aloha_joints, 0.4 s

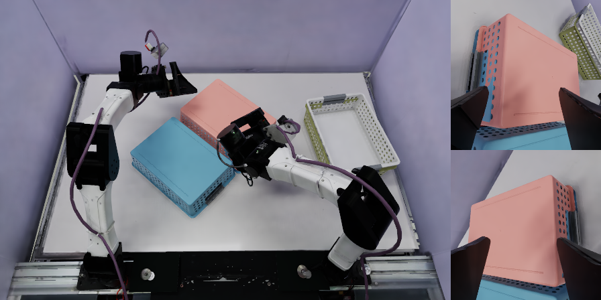R joints 46 96 69 -24 60 90, 373 -92 180, 85 -36 -38, -53 -58 -62, 84. L joints -5 129 104 -9 50 -20, 545 118 165, 47 -81 -35, -48 -57 67, 85. Camera -156 8 963, 51 -1 -86, -2 -100 1
[-0.092, 2.244, 1.819, -0.152, 0.872, -0.345, 1.00, 0.809, 1.679, 1.200, -0.426, 1.051, 1.572, 0.98]

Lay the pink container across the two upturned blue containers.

[-0.163, 2.374, 1.945, -0.101, 0.807, -0.380, 1.00, 0.729, 1.750, 1.082, -0.125, 0.980, 1.455, 0.98]
